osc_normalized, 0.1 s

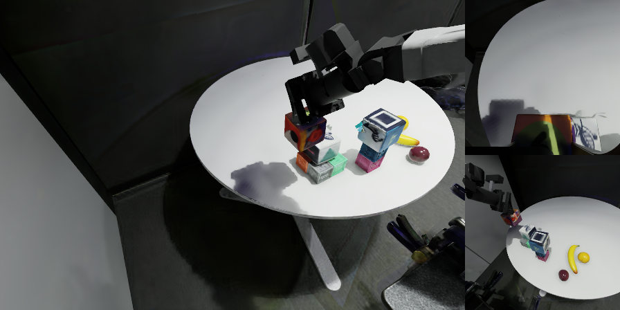R 549 190 245, 72 -1 -69, -1 -100 1, 63. Camera 150 541 654, 66 -23 -72, -42 -90 -9

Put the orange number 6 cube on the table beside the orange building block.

[-0.004, 0.058, -0.050, -0.004, 0.006, 0.003, -0.57]
